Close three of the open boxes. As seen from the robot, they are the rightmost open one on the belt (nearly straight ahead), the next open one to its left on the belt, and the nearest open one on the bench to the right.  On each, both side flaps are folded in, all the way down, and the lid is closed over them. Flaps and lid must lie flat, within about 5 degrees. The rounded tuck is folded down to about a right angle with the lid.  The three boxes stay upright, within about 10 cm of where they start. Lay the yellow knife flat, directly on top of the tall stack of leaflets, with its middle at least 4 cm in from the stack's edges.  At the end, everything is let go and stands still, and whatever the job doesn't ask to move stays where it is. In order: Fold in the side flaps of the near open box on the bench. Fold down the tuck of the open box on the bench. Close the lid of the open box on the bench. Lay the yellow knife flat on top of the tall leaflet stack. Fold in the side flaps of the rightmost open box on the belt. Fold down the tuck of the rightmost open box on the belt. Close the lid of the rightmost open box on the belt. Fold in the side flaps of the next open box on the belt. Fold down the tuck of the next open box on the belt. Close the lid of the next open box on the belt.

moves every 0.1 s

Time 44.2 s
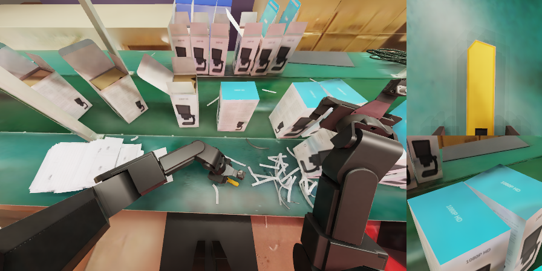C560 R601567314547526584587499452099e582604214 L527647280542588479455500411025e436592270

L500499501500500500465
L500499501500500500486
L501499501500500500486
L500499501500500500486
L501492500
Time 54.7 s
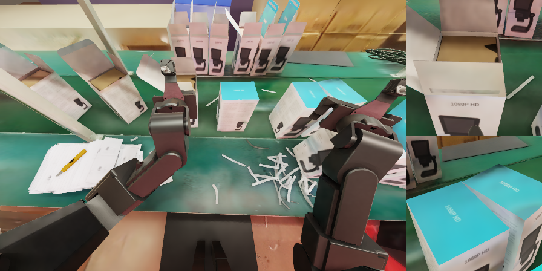C560 R601567314547526584587499452099e582604214 L484568329497538593600499503000e432596262

L495517540489501501500e503494514
L493521544487500500500
L495520545487501501500
L493515547489499502500
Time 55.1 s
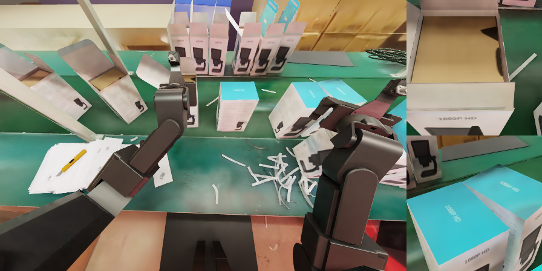C560 R601567314547526584587499452099e582604214 L484577344501555584600499500000e433592268

L492513547489498502500
L495517541489498501500e510489522
L496522535490498501500e512493516
L498533522492499500500
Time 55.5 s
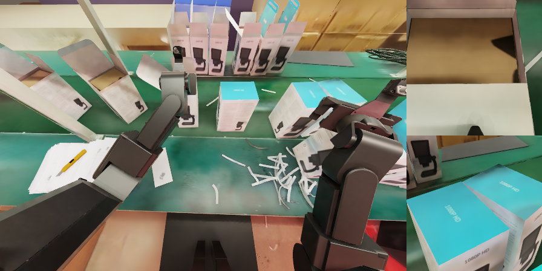C560 R601567314547526584587499452099e582604214 L483584357500565576600499501000e435589275

L497537515494499501500
L497523506496499501500
L499516501496499501500
L498502505494499501500
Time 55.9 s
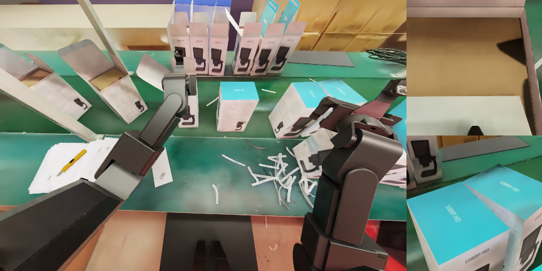C560 R601567314547526584587499452099e582604214 L483588361500567575600499501000e436588276

L498488511493499501500
L498475518495499501500
L498463521
L500452533500500500500
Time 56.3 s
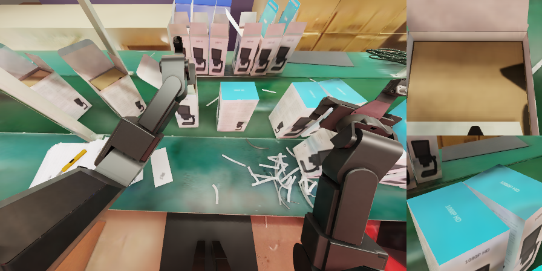C560 R601567314547526584587499452099e582604214 L482580366499572569600500502000e437582284

L500451543
L497459559498499500500
L496473565496499500500
L492496565494498501500
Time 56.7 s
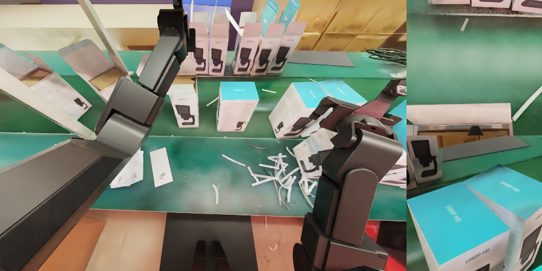C560 R601567314547526584587499452099e582604214 L483566388500573568600500499000e442566299

L493510561494498500500
L493528537495497501500
L494538516496497501500
L498530483497499501500
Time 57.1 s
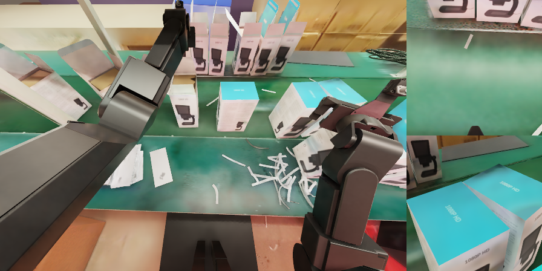C560 R601567314547526584587499452099e582604214 L482574401498576565600500502000e447560303

L501520460496500500500
L503506451
L500511447
L501519462504501502500
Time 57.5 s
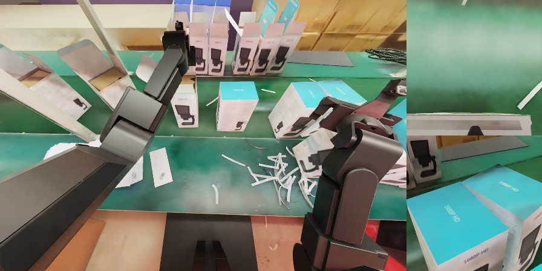C560 R601567314547526584587499452099e582604214 L482581384499578562600499503000e443572295

L502518478508501501500e487520479
L500525488507501502500e491516482
L498533491505502502500
L498525494
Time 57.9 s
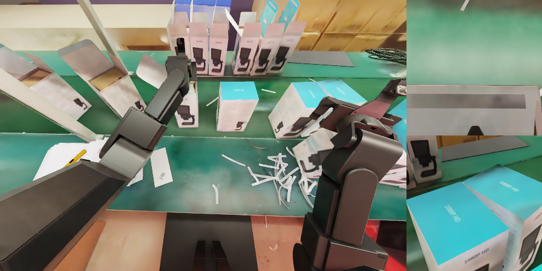C560 R601567314547526584588499452099e582604214 L483588379500569572600499502000e440581286

L498514495
L494490484502500502500
L490465473508499502500
L486457455517503502500
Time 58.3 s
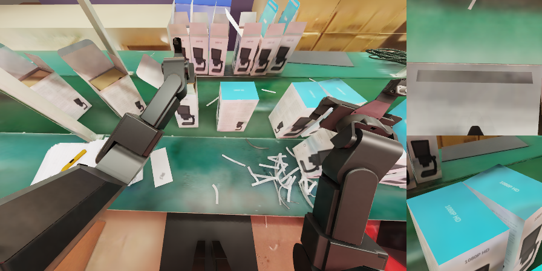C560 R601567314547526584587499452099e582604214 L480583372498565576600499503000e436583282

L487456446520508501500
L483475437518509501500
L482485438517509501500
L484491450513508500500
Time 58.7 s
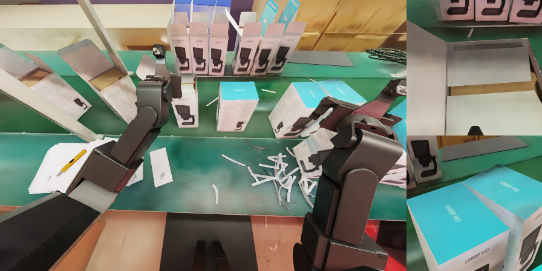C560 R601567314547526584587499452099e582604214 L473576350507546588600500492000e421589265

L486494463509507499500
L490493482505503500500
L495493493
L499494500
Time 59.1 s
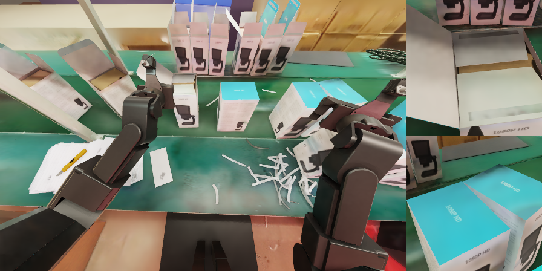C560 R601567314547526584587499452099e582604214 L470575344511541590599500488000e414590256

L500495500e501501498
L500494500e502501498
L499496500
L501497499
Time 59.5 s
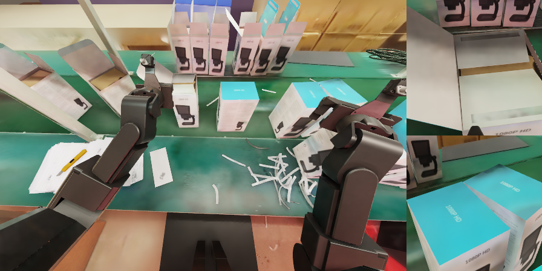C560 R601567314547526584587499452099e582604214 L469574344511541591599500488000e414590255

L501498499
hold
hold
hold
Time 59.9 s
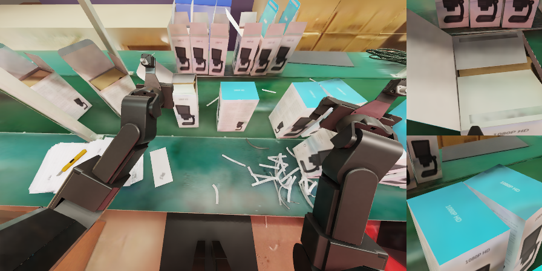C560 R601567314547526584587499452099e582604214 L469574344511541591599500488000e414590255

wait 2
L493502500
L486505500501500500500
L473510499
L461513498500499501500
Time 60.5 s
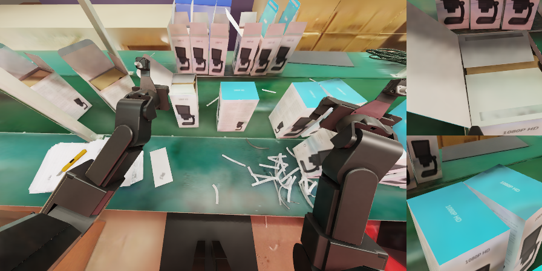C560 R601567314547526584587499452099e582604214 L466575343513539591599498487000e412590252

L454517500501499502500
L456523501501499502500
L465522514499498502500
L476518527497498501500
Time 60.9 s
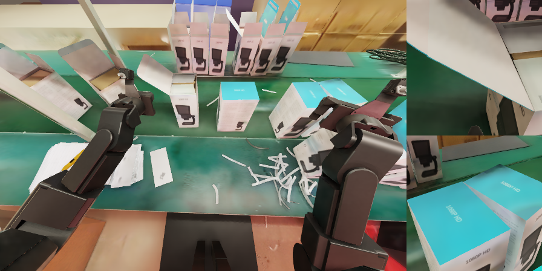C560 R601567314547526584588499452099e582604214 L452582345513536592599500486000e402586243

L488498536
L494481537
L512471526499498500500
L525470515
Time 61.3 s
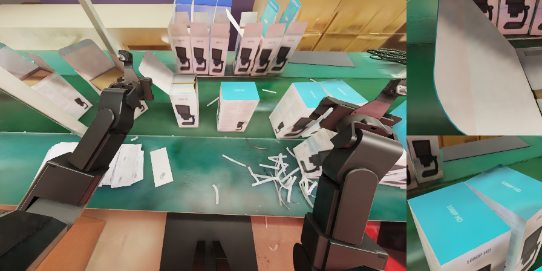C560 R601567314547526584587499452099e582604214 L450577355509539592599500490000e403584253

L541474508498498500500
L548477505498496500500e541508539
L556487504496496498500e551510538
L555496503494493498500
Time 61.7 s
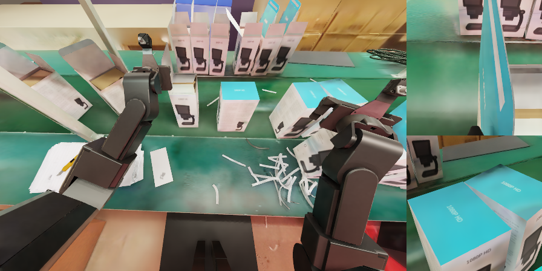C560 R601567314547526584587499452099e582604214 L467569356499544590600500501000e422588268

L551505504492489501500
L550511507490486502500
L551519512489486502500
L549523516490488502500
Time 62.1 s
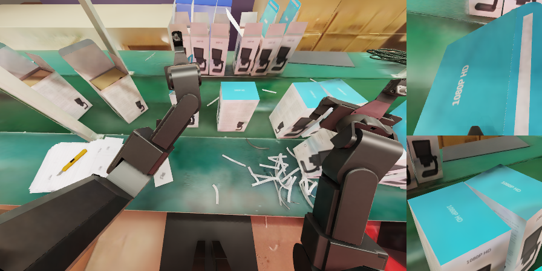C560 R601567314547526584587499452099e582604214 L483571357482552583598502520000e444589278

L541528515493493502500e556502505
L535529513496499502500e542504497
L521529507496499501500
L511531505496499502500
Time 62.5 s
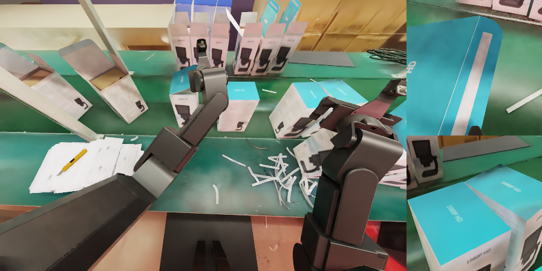C560 R601567314547526584587499452099e582604214 L497579361477555580597504525000e462590278

L504530503497499502500
L503531500497500500500
L502529499497501500500
L501526499497500501500e493500500
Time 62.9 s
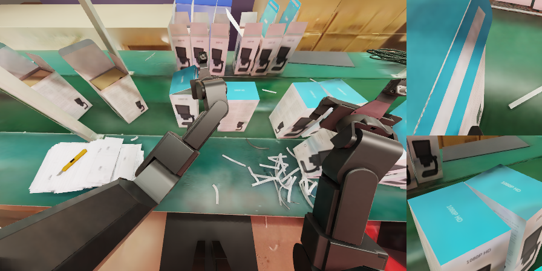C560 R601567314547526584587499452099e582604214 L498589362477556580596503526000e462592276

L497520500e489498503
L493514502499502503500
L484508503
L482505501
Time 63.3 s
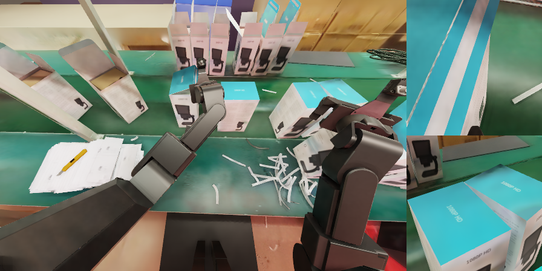C560 R601567314547526584587499452099e582604214 L496593362477556579597504526000e459592276

L488503500
L493502500e490497504
L508500500e501494508
L519495502
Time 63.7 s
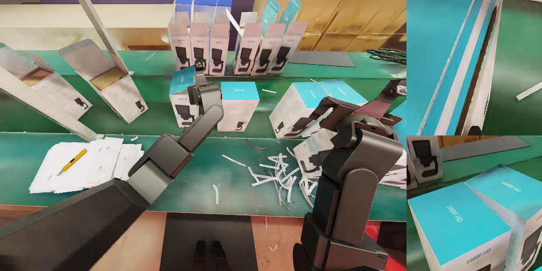C560 R601567314547526584587499452099e582604214 L496594361477558578596504526000e458591276

L516475504
L511457505
L494453506503501501500
L486457505504501501500
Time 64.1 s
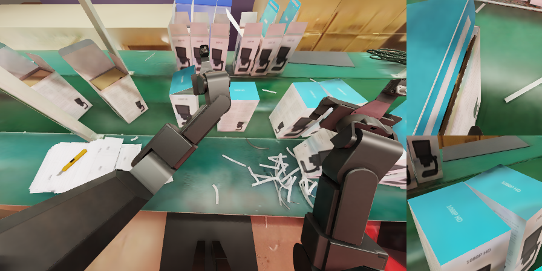C560 R601567314547526584587499452099e582604214 L499582361477559578597504525000e459588281

L472482503
L465499504
L472520502e485511484
L483534500e495516478
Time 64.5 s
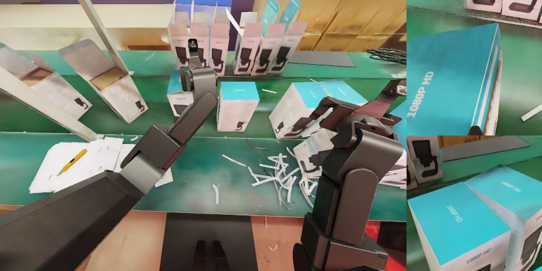C560 R601567314547526584587499452099e582604214 L490580362477553581597504524000e453588280

L492543497496498499500
L496539498496498501500
L496526500496499500500
L495517499496499501500
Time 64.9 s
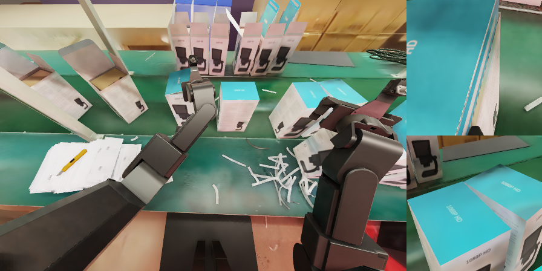C560 R601567314547526584587499452099e582604214 L490589362477554581597504524000e453592275

L495486501497499501500
L496461501
L508448486508498499500
L519448469517496497500
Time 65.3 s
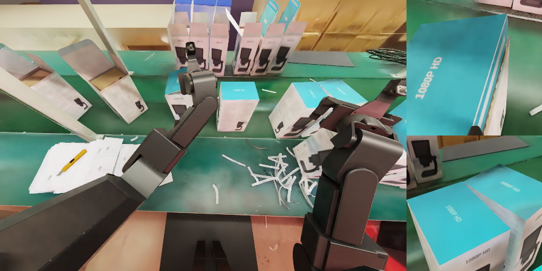C560 R601567314547526584587499452099e582604214 L488580359472554579595506529000e453590278

L538480447515499498500e537525460
L549500437514502502500e546532442
L540511449508502501500
L524506469506501502500
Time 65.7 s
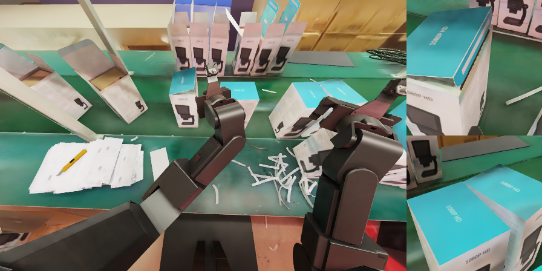C560 R601567314547526584587499452099e582604214 L502575336469536588594500533000e468600260

L508498490505500502500
L507503497
L506503499
L505502500
L505502500
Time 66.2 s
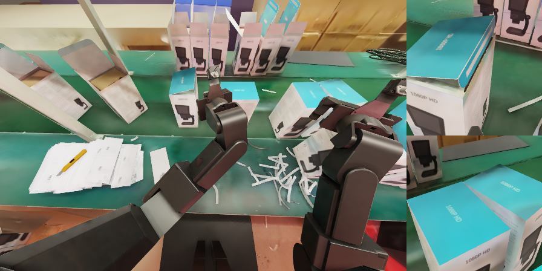C560 R601567314547526584587499452099e582604214 L502574335468533589594500534000e468601258

L505502500
L504501500
hold
hold
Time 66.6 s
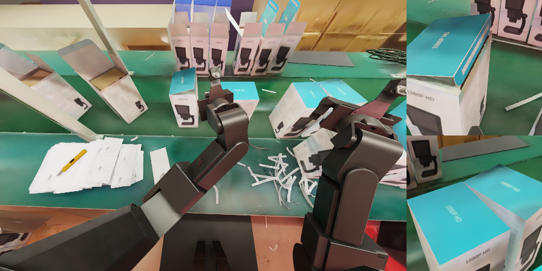C560 R601567314547526584587499452099e582604214 L504575335469533589595500533000e468600259

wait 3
L493499511496501500500
L485498522492503500500
L467489542490503500500
L452487555487503500500e469481540
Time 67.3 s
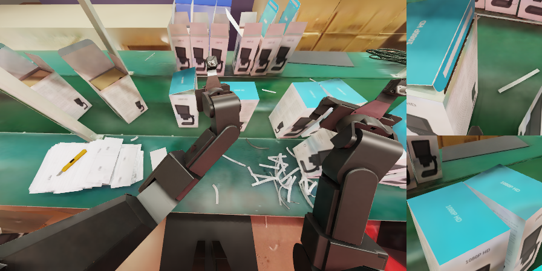C560 R601567314547526584587499452099e582604214 L501577345479549585597503523000e464597266

L452487555491499500500e478482533
L465498547492497497500
L477516530494498500500
L479522517499497502500
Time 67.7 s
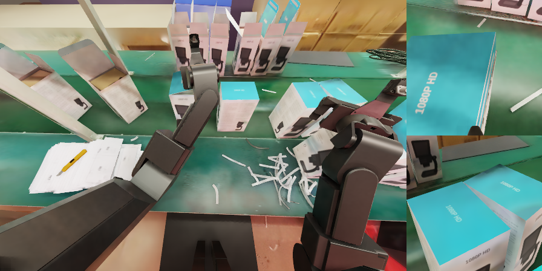C560 R601567314547526584587499452099e582604214 L493576361481556581598503521000e460592276

L483526506499497501500
L487529500497497501500
L489524499498498501500
L489520499
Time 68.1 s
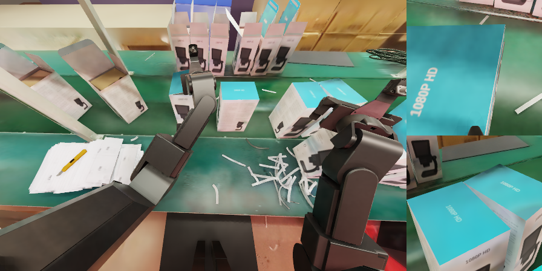C560 R601567314547526584587499452099e582604214 L492583362480555581598503522000e459593273

L489517498497498501500
L489512499497498501500e491500499
L489509499498498501500e491499500
L489506500499498502500
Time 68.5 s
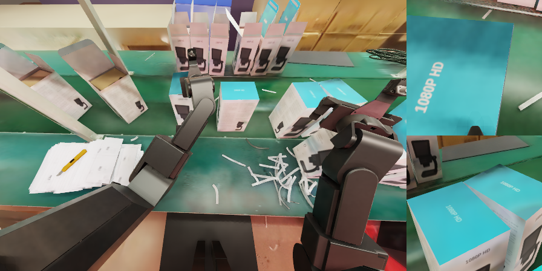C560 R601567314547526584587499452099e582604214 L490585362480556580597502523000e458594273

L492504500
L493503500
L494503500
L495502500
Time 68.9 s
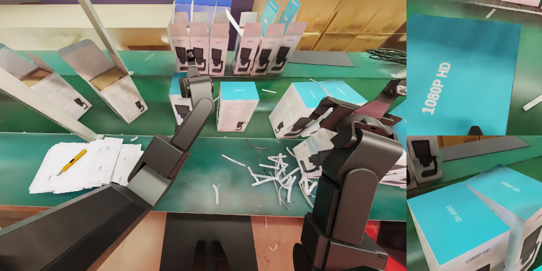C560 R601567314547526584587499452099e582604214 L489586362479556580597503524000e457594273

L498501500
hold
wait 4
L500505500
L499508500
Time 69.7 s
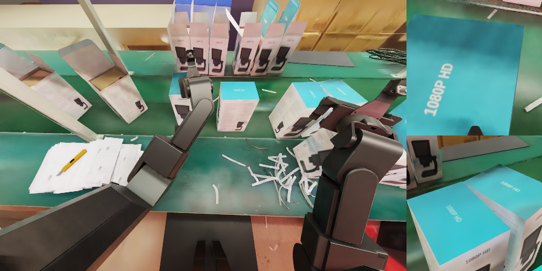C560 R601567314547526584587499452099e582604214 L489586362478556580597504524000e457594273

L500511499
L501511499
L501509499e494498502
L500508498e494498502
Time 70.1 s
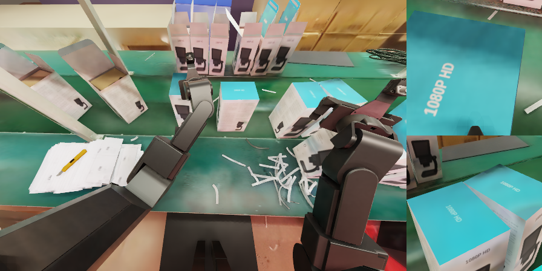C560 R601567314547526584587499452099e582604214 L488588362478555581597502525000e456594272

L501498499
L501489499
L501476498
L502462499
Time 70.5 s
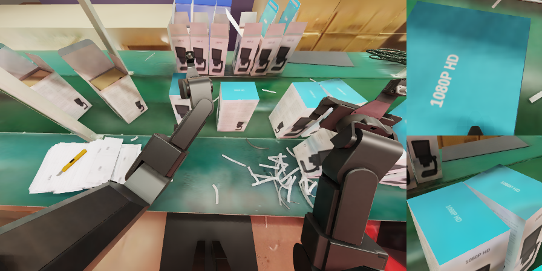C560 R601567314547526584587499452099e582604214 L488587360477560576597506525000e455593273

L514456483510500499500
L527453467517499497500
L544475445517501497500
L551491435516502500500
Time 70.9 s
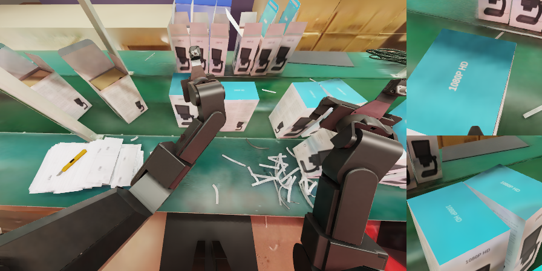C560 R601567314547526584587499452099e582604214 L492575350470545584595503531000e459596270

L542499449511503500500e533520454
L528497468509502499500e524512468
L513491486506499498500
L508491495502501498500
